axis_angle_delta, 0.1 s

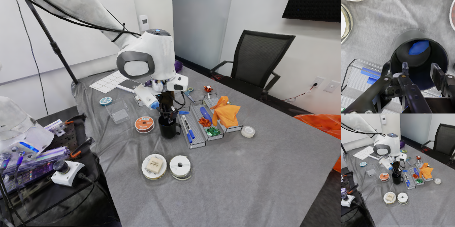R 531 -283 110, 1 0 -100, 5 100 0, 37. Camera 307 -658 536, 40 62 -67, 81 -58 -6

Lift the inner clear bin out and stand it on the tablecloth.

position: 0.1 0.0 0.4; rotation: 0.37 0.84 0.40 0.2
